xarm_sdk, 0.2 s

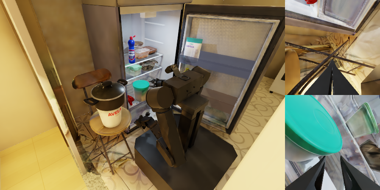R 474 -166 497, 90 34 -27, 41 -49 77, 39. L 260 190 353, 83 25 -50, -42 -32 -85, 0. Camera -443 701 1224, 63 -53 -56, -64 -77 0
right.set_servo_cartesian([473.6, -165.6, 497.1, 109.0, -35.5, 99.7])
right.set_gripper_position(332)
left.set_servo_cartesian([260.1, 190.4, 353.2, -120.6, -9.2, -67.5])
left.set_gripper_position(0)

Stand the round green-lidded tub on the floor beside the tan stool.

right.set_servo_cartesian([485.4, -178.7, 497.4, 109.1, -38.7, 100.1])
right.set_gripper_position(343)
left.set_servo_cartesian([282.0, 167.2, 370.1, -117.8, -11.9, -70.3])
